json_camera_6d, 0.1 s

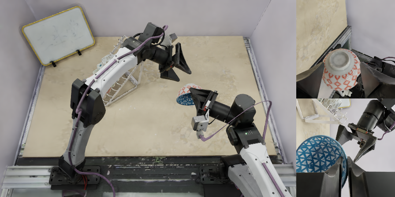R 159 -23 809, -86 -38 33, 1 -67 -74, 7. L 135 -97 871, 86 29 43, 51 -34 -79, 65. Camera 963, 1 -48 -87
{"right": {"position": [0.159, -0.023, 0.809], "rotation": [-0.505, 0.639, -0.580, 0.009, -0.669, -0.744], "gripper": 0.007}, "left": {"position": [0.135, -0.097, 0.871], "rotation": [0.083, -0.897, 0.435, 0.511, -0.336, -0.791], "gripper": 0.065}}

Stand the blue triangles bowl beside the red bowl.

{"right": {"position": [0.160, -0.024, 0.809], "rotation": [-0.514, 0.647, -0.564, 0.007, -0.654, -0.756], "gripper": 0.000}, "left": {"position": [0.133, -0.092, 0.873], "rotation": [0.083, -0.879, 0.470, 0.518, -0.365, -0.774], "gripper": 0.066}}
